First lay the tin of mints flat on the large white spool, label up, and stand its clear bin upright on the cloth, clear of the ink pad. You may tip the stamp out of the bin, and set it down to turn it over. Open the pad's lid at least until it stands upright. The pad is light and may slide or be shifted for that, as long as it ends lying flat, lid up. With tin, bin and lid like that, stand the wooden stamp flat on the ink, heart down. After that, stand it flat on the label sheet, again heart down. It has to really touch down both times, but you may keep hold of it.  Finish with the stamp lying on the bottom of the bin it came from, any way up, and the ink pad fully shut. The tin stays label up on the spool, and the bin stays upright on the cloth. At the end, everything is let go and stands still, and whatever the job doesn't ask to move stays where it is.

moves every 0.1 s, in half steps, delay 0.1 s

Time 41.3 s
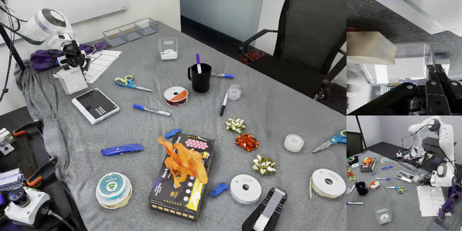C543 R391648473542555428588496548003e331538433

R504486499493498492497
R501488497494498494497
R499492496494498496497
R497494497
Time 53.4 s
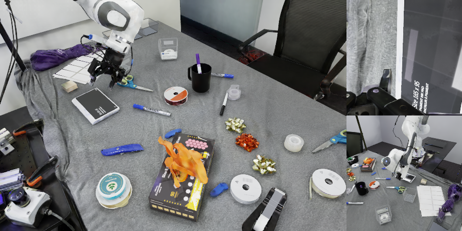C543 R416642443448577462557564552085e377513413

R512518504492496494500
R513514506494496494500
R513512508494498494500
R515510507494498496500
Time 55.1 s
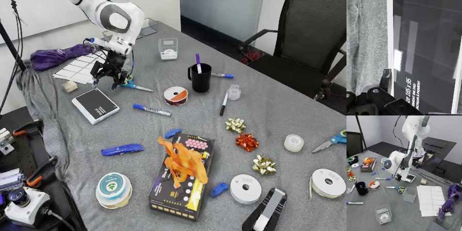C543 R418645443451577458558564550085e378516415

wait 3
R496514501
R496532501
R492536494
R490538489
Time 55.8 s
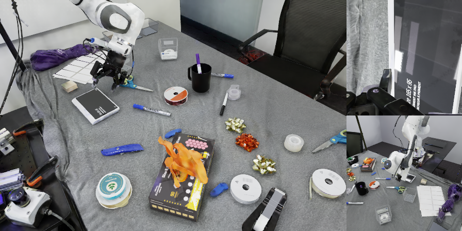C543 R417646443450576458557565550085e378517415

R487538486
R484534484
R488526489
R493520492
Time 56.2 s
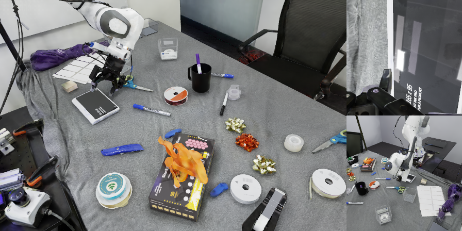C543 R416649441450575457557566549085e379518416

R494516494
R491514493
R488512491
R486510490506498498500
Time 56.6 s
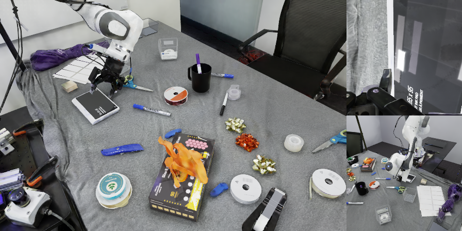C543 R415650440450575457557566549085e379518416

R484508491506498498500
R483506489506498498500
R483498489506498498500
R483492489505498496500
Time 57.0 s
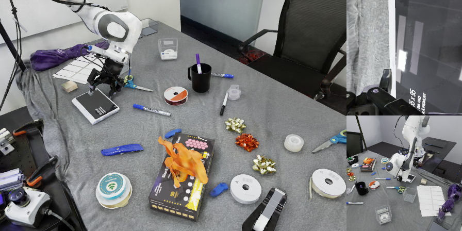C543 R414651439449575457556567549085e378517416

R483482487507498495500
R480474484505498496500
R476456479505498496500
R474444473505498496500
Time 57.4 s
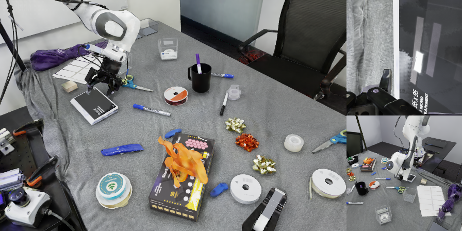C543 R412648438449575458556566549085e377513414

R464424464
R454408454
R439404441
R425406431
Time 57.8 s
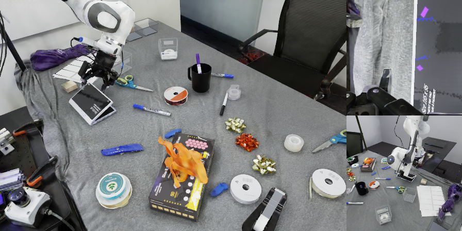C543 R409639435450576458556565551085e373506409

R416422423
R413438420
R426458433
R426478433
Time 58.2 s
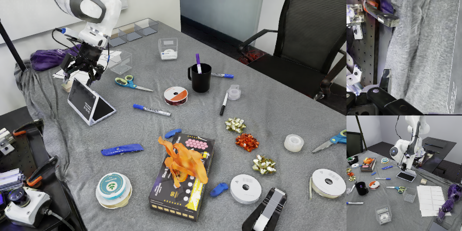C543 R399627427449575457556566550085e367494400

R426492433502502495500
R443500446504500494500
R441506446504500494500
R438510443504502494500
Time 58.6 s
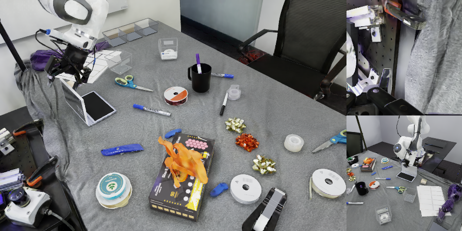C543 R389625418449574457555567550085e363488391

R453510455504502494500
R468506469504502494500
R504492505506502494500
R531480534506500492500
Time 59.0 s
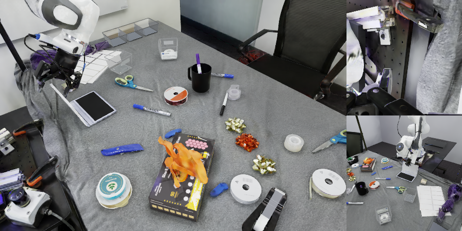C543 R384626413449574457555567550085e361485388

R548474551506500492500
R533476571509500488500
R511480581512500485500
R491488584512498485500
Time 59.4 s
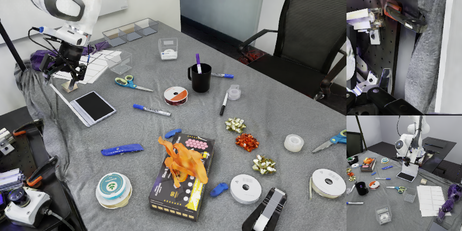C543 R390622422453579460558561553085e360485387

R473494592515498482500
R464498597519500481500
R460500597521502480500
R458500597523502481500
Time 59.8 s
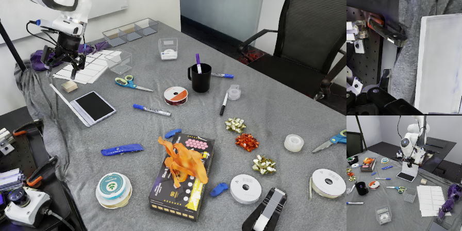C543 R387621435462585464561552559085e358484388

R458500597525502481500
R458502593526502483500
R458512591527502480500
R457522589529502479500
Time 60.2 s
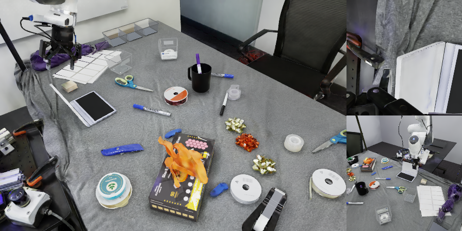C543 R383621448471591471564541565085e355484387

R459528576527504480500
R459542565527502480492
R466552554527502480492
R473556543525502481494
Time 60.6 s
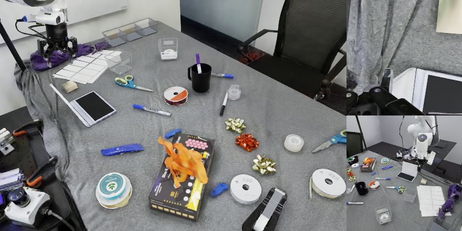C543 R377625462483597485567522571077e351484389

R481546526516502486500
R488544519514502487492
R491540518512502487492
R493538517512502487494
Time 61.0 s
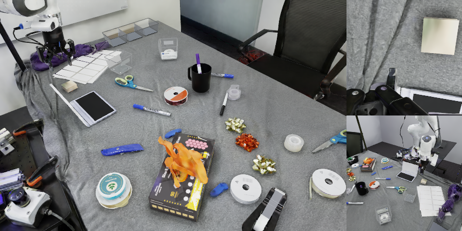C543 R374630466489599492568513572072e350484391

R492536513511502488500
R495532510511500490500
R496528508509500490500
R498526507509500490500
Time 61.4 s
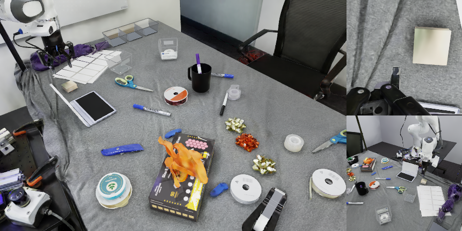C543 R373633469494600497568507573069e349486393

R498526505507502491500
R498524505507502491500
R498520501506502492500
R499516498504500494500
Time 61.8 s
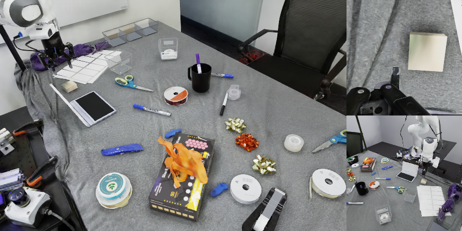C543 R372636471497600500568502573069e348486395

R501512497
R503510497
R502510495
R502510495
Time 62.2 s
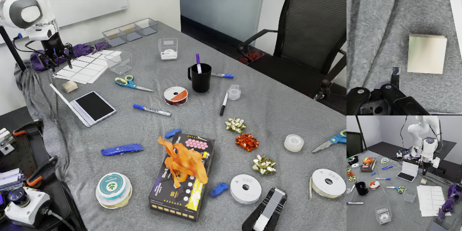C543 R372636471497600500568502573069e348487395

R502510495
R502506495
R503502497
hold
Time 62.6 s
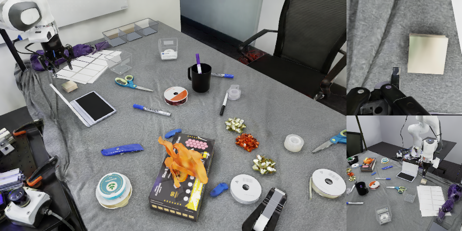C543 R372637470498600501568500573069e347487396

hold
hold
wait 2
R499528503500502500500
R499558503
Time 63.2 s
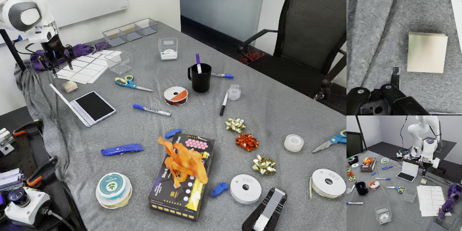C543 R373638470499600501568500573069e347488397

R499570503500504500500
R497590503
R496598508499506503500
R500584511
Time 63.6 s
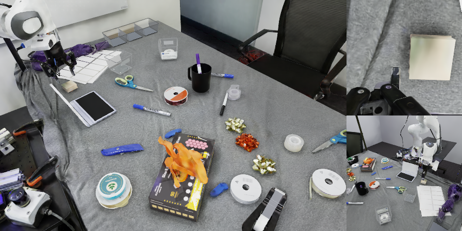C543 R372648469501600501570499572069e347492403

R503558514
R503534516
R501514516
R499504515502500506500
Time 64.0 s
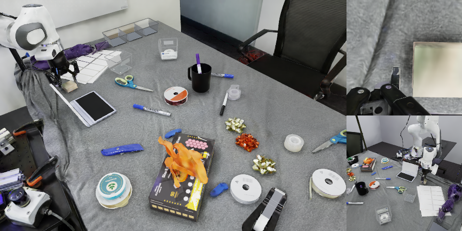C543 R373655469501600500570499571069e347496409

R498502513502500506500
R498504511502500506500
R498504507502498506460
R501504504501498504460
